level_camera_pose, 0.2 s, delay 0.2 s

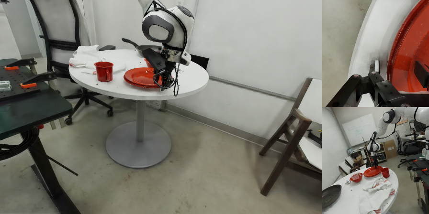R 24 318 715, -18 95 25, -54 -31 78, 54. Camera 341, 6 52 85, 99 -11 0
R506579429482595525446469578054

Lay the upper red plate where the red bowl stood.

R506579429482595526447469579003
